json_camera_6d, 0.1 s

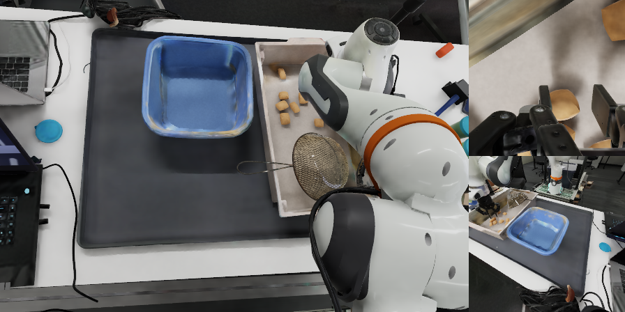R 280 -181 937, 0 19 98, -46 87 -17, 36. Camera 855, 16 -23 -96
{"arm": {"position": [0.280, -0.181, 0.937], "rotation": [0.889, 0.450, -0.085, -0.458, 0.873, -0.167], "gripper": 0.036}}

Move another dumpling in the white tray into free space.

{"arm": {"position": [0.280, -0.185, 0.952], "rotation": [0.883, 0.461, -0.083, -0.469, 0.872, -0.143], "gripper": 0.036}}
